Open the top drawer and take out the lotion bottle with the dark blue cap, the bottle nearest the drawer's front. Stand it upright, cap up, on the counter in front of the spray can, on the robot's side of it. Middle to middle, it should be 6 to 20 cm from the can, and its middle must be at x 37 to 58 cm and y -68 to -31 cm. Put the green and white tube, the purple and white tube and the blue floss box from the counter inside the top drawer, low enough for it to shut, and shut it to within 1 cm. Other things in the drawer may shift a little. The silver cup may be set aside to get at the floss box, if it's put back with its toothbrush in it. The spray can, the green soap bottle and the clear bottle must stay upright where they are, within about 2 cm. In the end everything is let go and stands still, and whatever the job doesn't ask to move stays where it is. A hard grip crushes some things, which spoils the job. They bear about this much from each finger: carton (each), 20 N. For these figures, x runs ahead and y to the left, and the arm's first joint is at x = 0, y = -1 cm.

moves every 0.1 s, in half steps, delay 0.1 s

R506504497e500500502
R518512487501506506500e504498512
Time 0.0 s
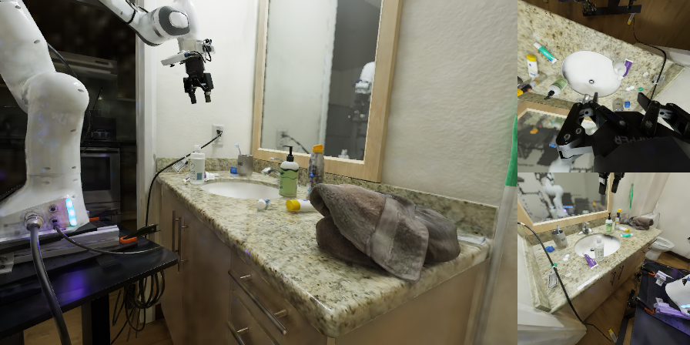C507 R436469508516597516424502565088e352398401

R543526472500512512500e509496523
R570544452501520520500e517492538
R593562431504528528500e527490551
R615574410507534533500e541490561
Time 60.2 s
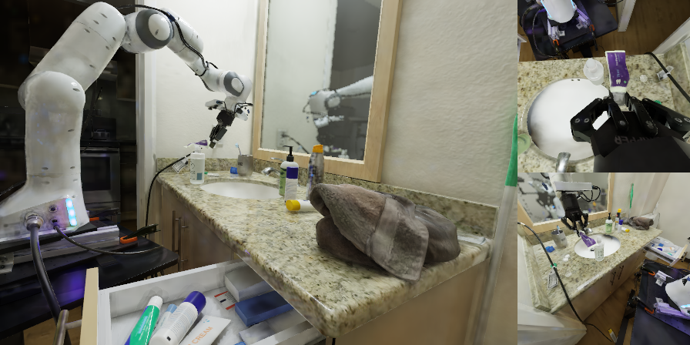C507 R438507538459588477453501588028e399420460

R465428424
R461456419
R465478434
R466486440
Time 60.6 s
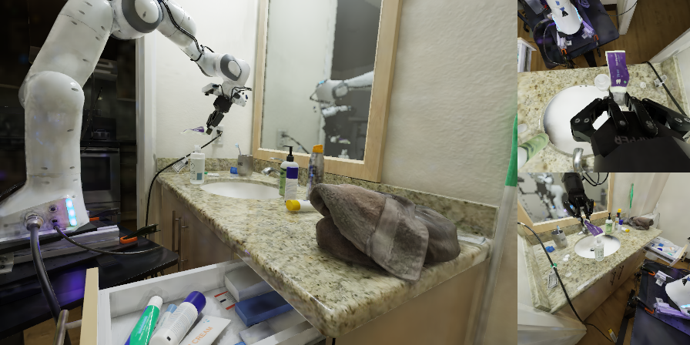C507 R435494530459588477454502589028e394412453

R471490448
R473492453506498501490
R478492459506498501490
R483494466508498499490
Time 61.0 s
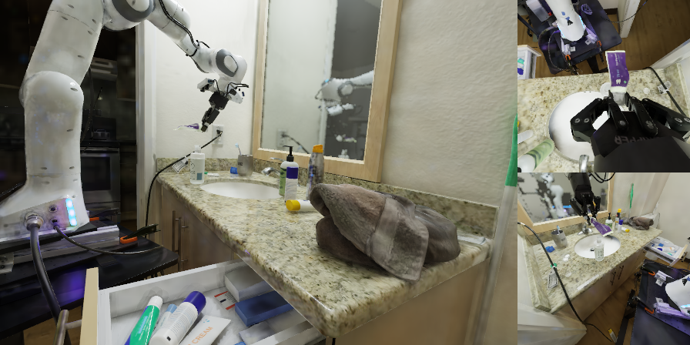C507 R432492523458587475454503589028e390408448

R486496472508498499490
R489498477508498499490
R489498479508498499490
R491498481508498499490
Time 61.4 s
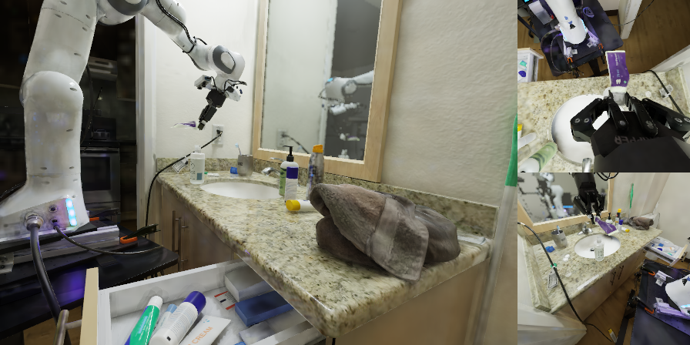C507 R430490519458587475454503589028e387405444

R494500483508498499490
R496502488508498499490
R499504492508498499490
R499506496508498499490
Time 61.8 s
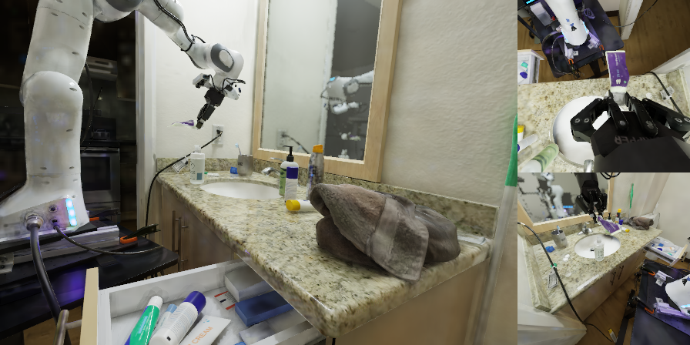C507 R429489516458587475454503589028e386404442

R502506498508498499490
R502506500508498499490
R502504498506500499490
hold
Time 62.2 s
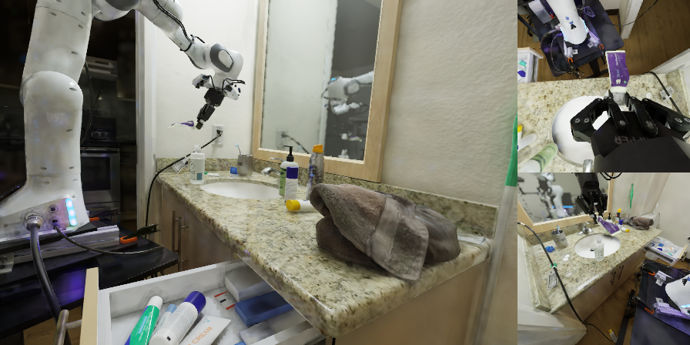C507 R429490516458588476454502589028e385404442

hold
hold
hold
hold
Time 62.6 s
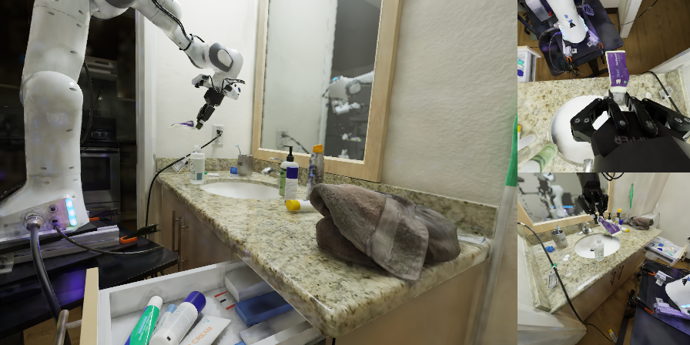C507 R429490516458588478454500589028e384403441

R508504499500504500490e504502501
R531512490500516498490e510502497
R569524472499534496490e519502489
R610538447499556492490e528502480
R648552417499578490490e536502469
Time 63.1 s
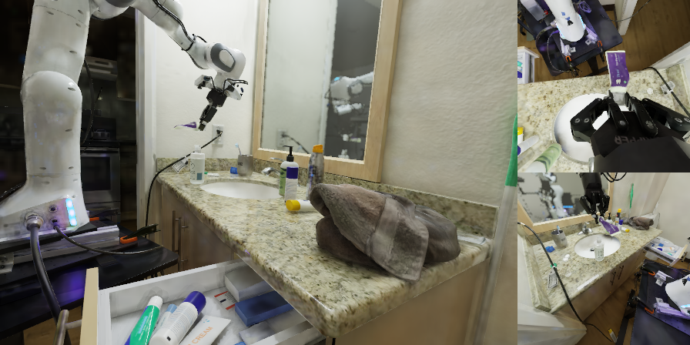C507 R434492514459589482461500592028e385403439

R678564383496598488490e541502458
R695574346496616488490e544504450
R704582308494630487490e542504442
R638560358495596493490e530504457
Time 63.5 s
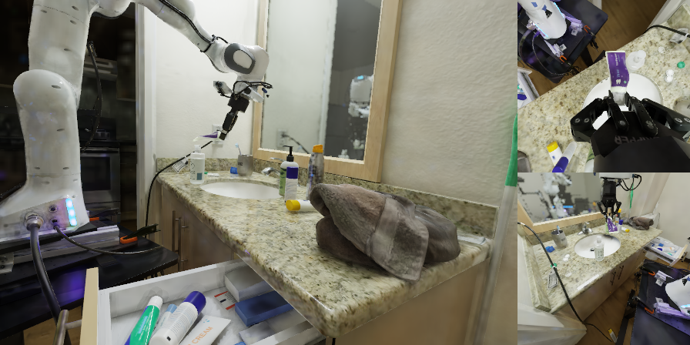C507 R462501495462592502509501600028e390403433

R632562330493604493490e530504452
R632568298491618493490e527504444
R641580230491644491490e527504430
R598562287494608497490e521504445
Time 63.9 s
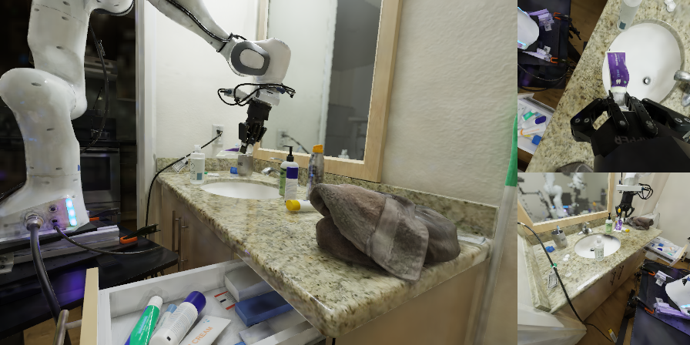C507 R486511465474595519561501579028e394403424

R577564251495616497490e516504439
R556564230494626497490e511506436
R537550299496598499490e508504453
R513554256496608499490e504504443
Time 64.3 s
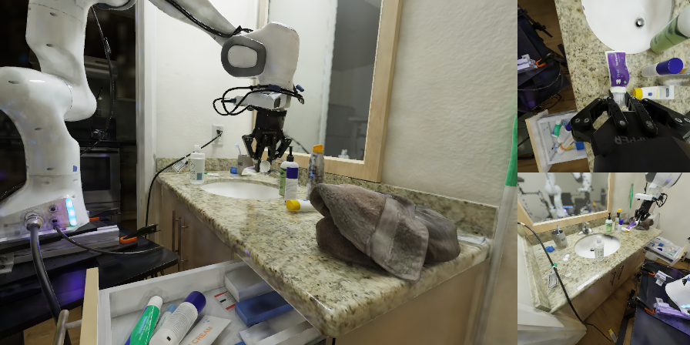C507 R499520423493596527596498529028e395403414

R487556231496620499490e499506437
R486544298496594499490e500506454
R457548274498598500490e495506446
R436546269498604498490e491506447
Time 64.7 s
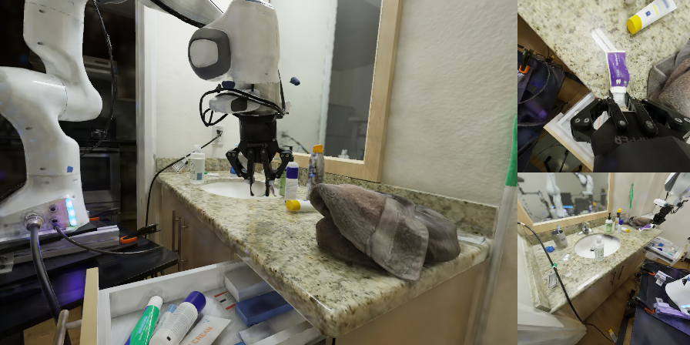C507 R497527383510597523597496476028e394403405

R414548253497612496490e486506443
R392546260498608498490e484506444
R392540301500594498490e485506452
R414532356500574498490e491506463
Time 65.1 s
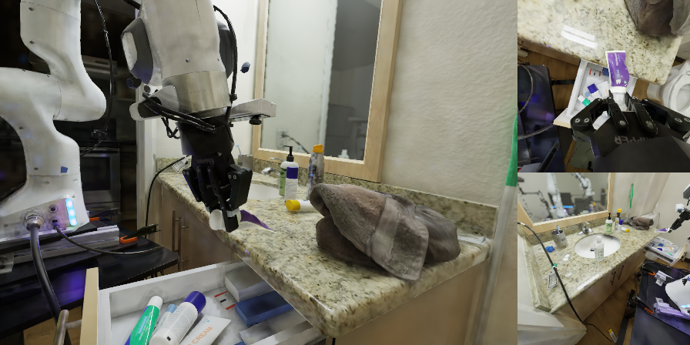C507 R482532345522597511571492430028e391403398

R448522416502550500490e497506476
R483514466502528500490e504506485
R507510495502514500490
R519508505502508500490
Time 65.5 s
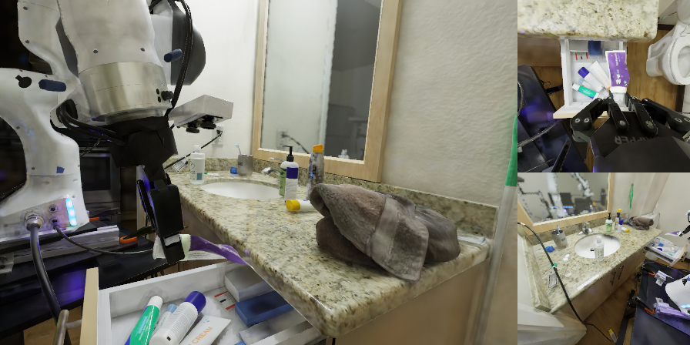C507 R471535329525597504551490414028e388403394

R519506509
R519506509
R519506509
R517506508
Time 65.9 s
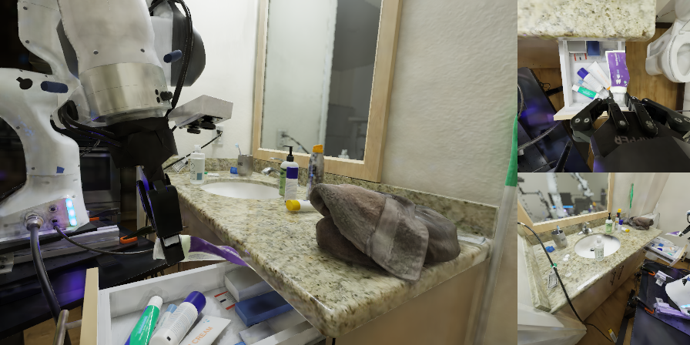C507 R471535329526597504548490413028e388403394

R514506502
R510504497
R507502493
R505500493
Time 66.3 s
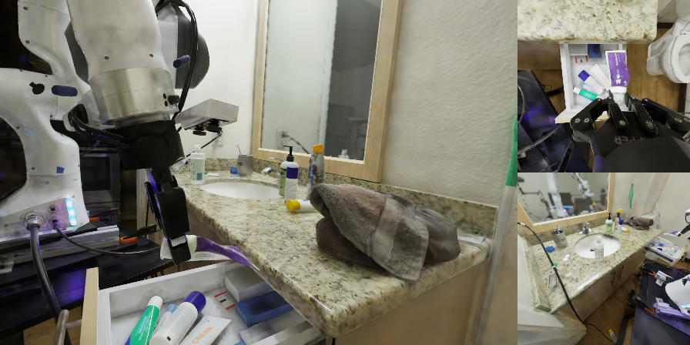C507 R473536330525597504548491413028e389404394

R503500494
hold
hold
hold
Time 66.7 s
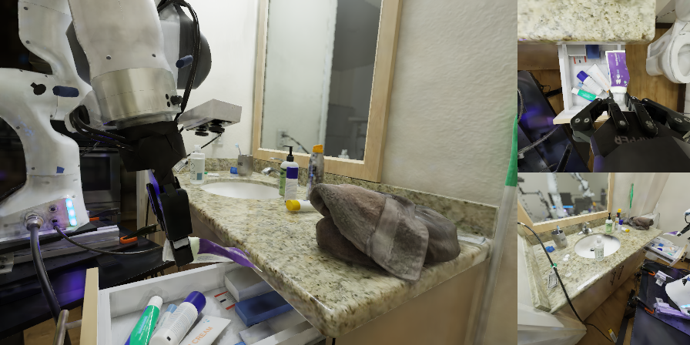C507 R474536330526597504548491413028e390404393

R496498501
R496498501
R496498503
R496498503
R496498503
R496498503
R496498503
R501524506
R505550507
R509578509
R515600508
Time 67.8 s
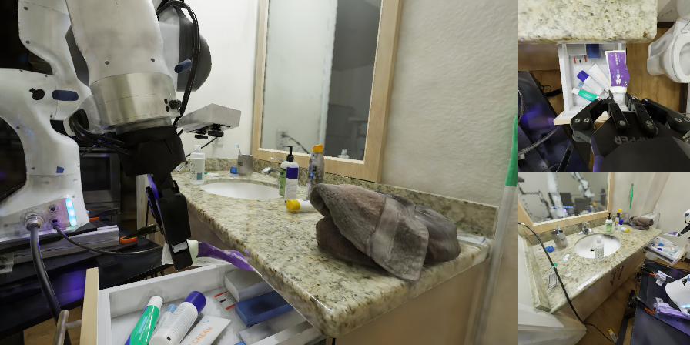C507 R474538330525597505547492412028e391405392

R519610505
R532608510497496496490
R546600512499496494490
R552584511499496492490
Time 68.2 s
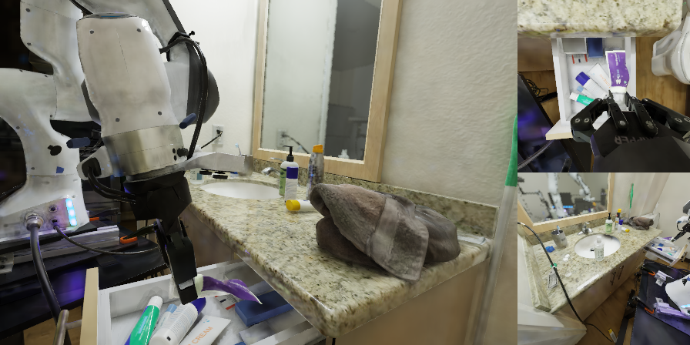C507 R475552333525597506548493412028e398410387

R565572517501498490490
R572564522502498488490
R567552521500498488490
R570550523502498486490
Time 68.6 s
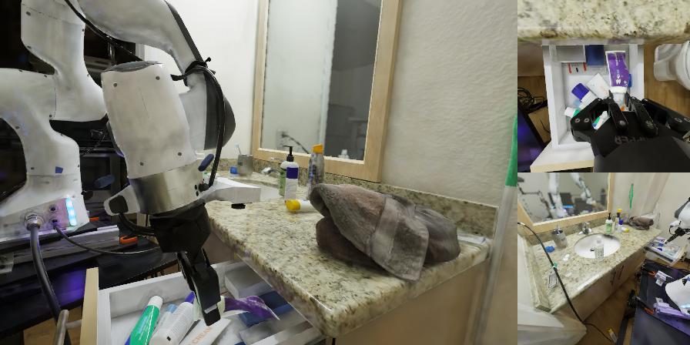C507 R483562338529595509548494412028e405417382

R572552522504498483490
R572552522505496481490
R569554521505496479490
R558544514504498483490
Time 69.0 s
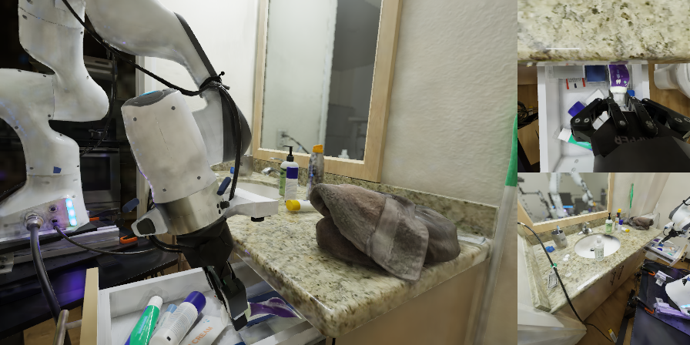C507 R493568344535593513548494413028e408422377

R550536509501500490490
R535524501497500494490
R522514499
R514510498
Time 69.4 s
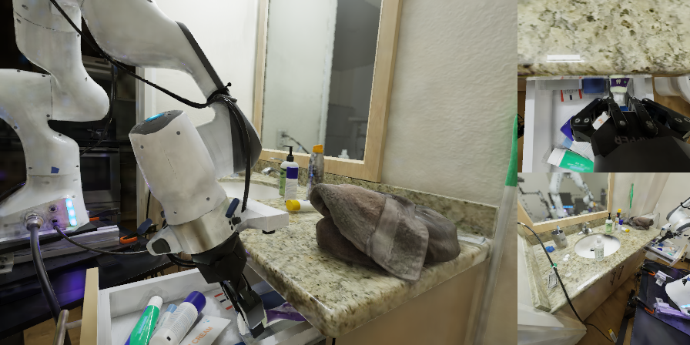C507 R499572346540590516548494413028e410428372

R508508497
R504508497
R504510497
R502510500496500499514
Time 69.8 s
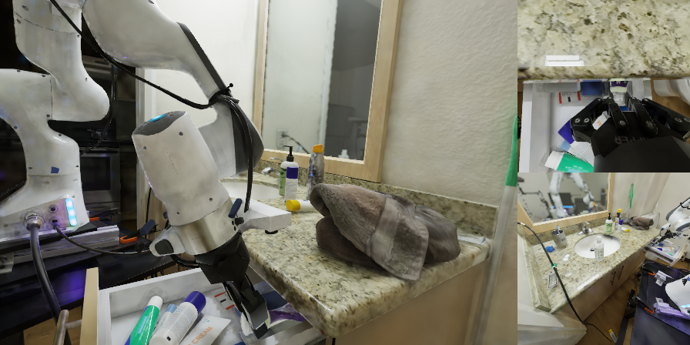C507 R500572345541590515548493413028e411428372

R502508502498500500511
R502504500498500500511
hold
R490478497
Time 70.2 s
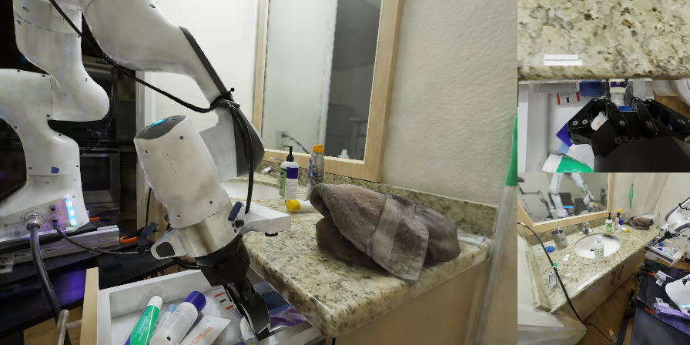C507 R500573346541590514548492413040e411429372

R475458495
R453422494
R429390496
R402368507
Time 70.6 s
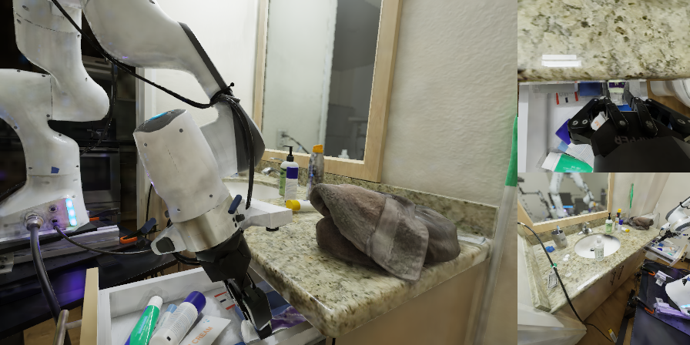C507 R501570344542590512547490413040e409427373

R409392517
R399392528505496503500
R390396539505496505488
R379388545505498505488
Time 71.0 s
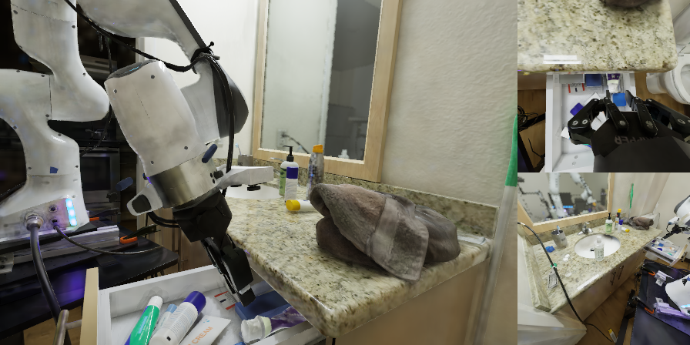C507 R493555343543590512547489413038e400415380

R371380548505498503491
R395406543
R391404543
R389402546
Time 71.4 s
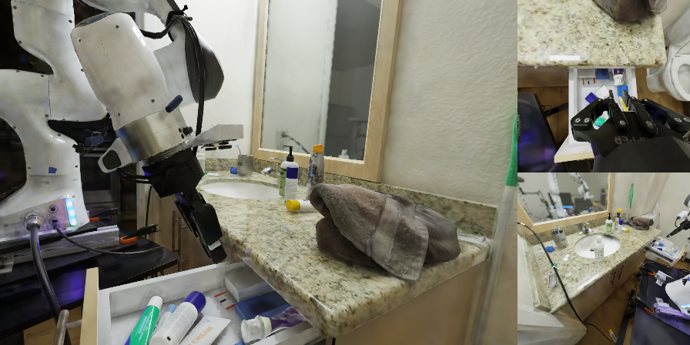C507 R482541346543590513548490413027e389405392

R379394547
R371384546
R392410539
R388410540501502506500
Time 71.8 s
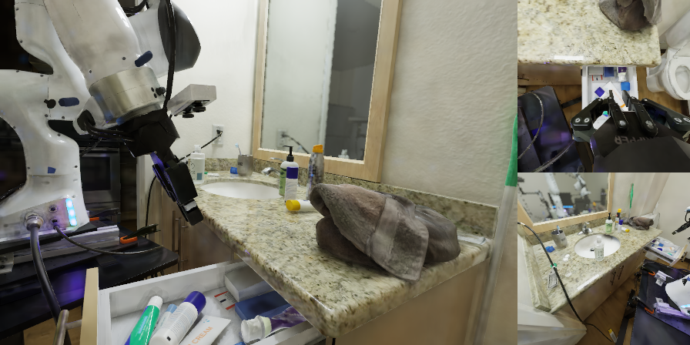C507 R471527350543589514549490414027e378398406

R385410542501504508500
R375402543501504510500
R394426535501504510500
R415454528501504508500
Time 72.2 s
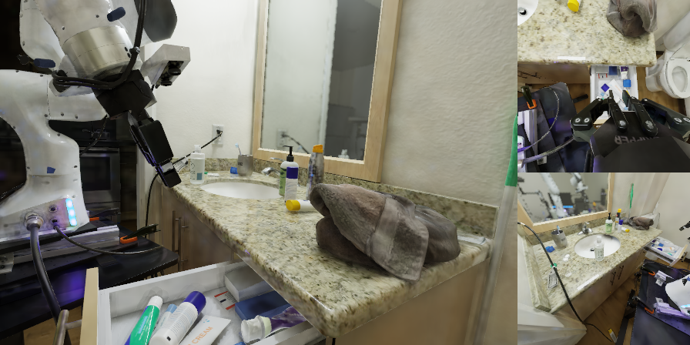C507 R461514354544589514550489414027e366396421

R436484521501504510500
R450504515503504510500
R459510510504504512500
R463510507503504510500
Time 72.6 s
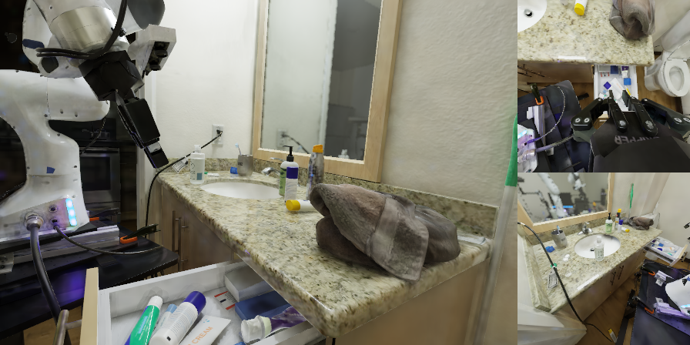C507 R456509356544589513550488414027e360397429

R469504506503504508500
R478498505
R488496504
R496496503
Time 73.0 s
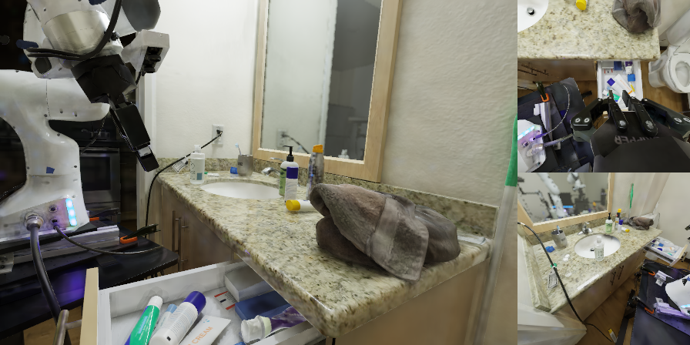C507 R452511357541590514549492413027e360398430

hold
hold
R504502499
R504502499
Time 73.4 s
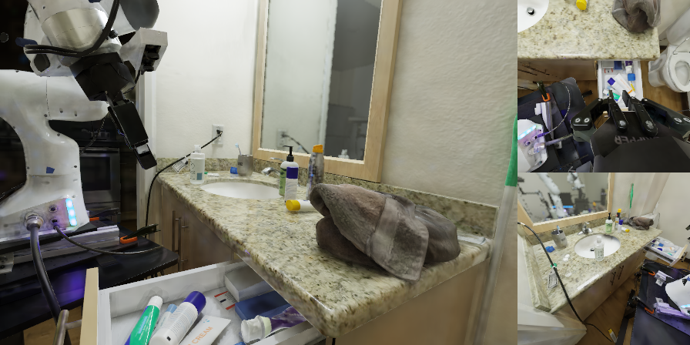C507 R451510357541590514548492413027e359398432

R504502499
R504502499
R504502499
R504502499
R504502499
R508500503498496500500e503498494
R524496511496486499500e504498487
R548488526494472499500e505496479
R577478544490454497500e510494466
R606470564487436494500e516492453
R631466587483420492500e524490442
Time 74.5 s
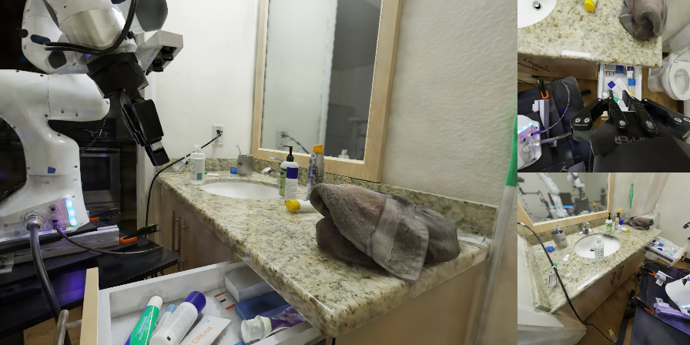C507 R457508362539591516559488420027e358398430

R646462609481404491500e537490432
R658460634478392489500e551492428
R665458657478382487500e565494427
R667460683476372485500e579498431
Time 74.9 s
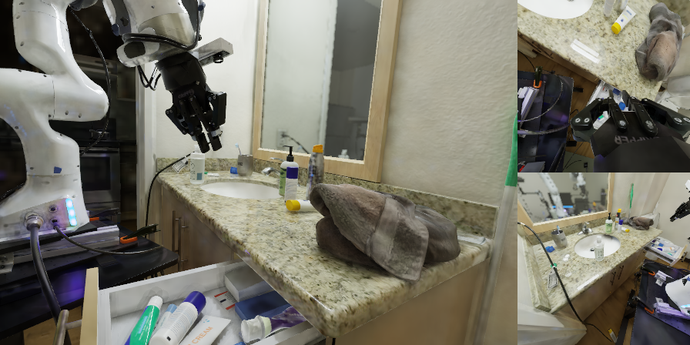C507 R476502380534592522588478457027e361397425

R662462708475366483500e595502441
R654466735475360481500e609508453
R610480669484398486500e588508468
R600482684482394486500e594514481
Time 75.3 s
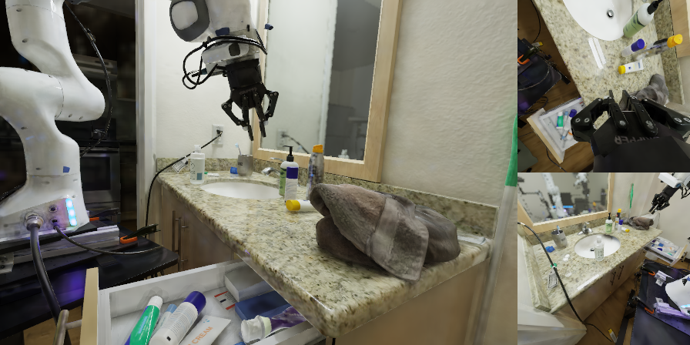C507 R497495413524593528593469522027e370397418

R587484708479384483500e600518496
R583480763475366477500e609526515
R563486711483400482500e587522516
R548488734483396482500e589528532
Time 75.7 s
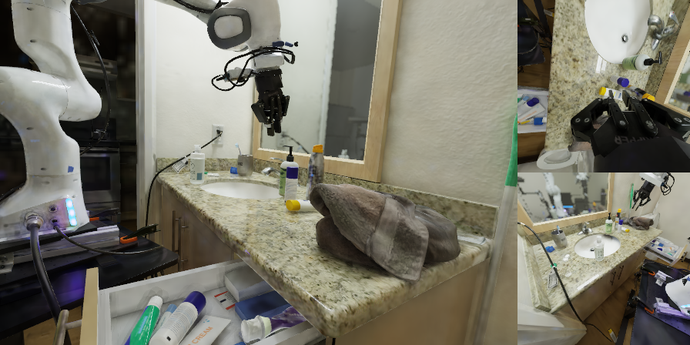C507 R506492445516595529563468571027e381398418

R530492744481386480500e590534550
R513492783478370475500e590540570
R510496717483404480500e571534561
R493502725483404480500e566538572
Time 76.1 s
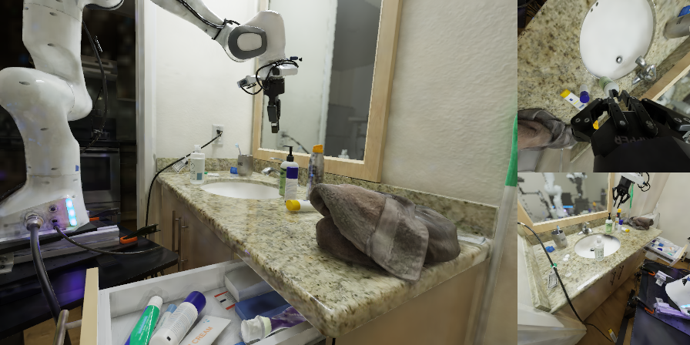C507 R507490483511596527513472595027e390402425

R477504725481400478500e558542583
R454502751480388474500e552548598
R432502768480388474500e541552607
R420506755482394474500e529554609
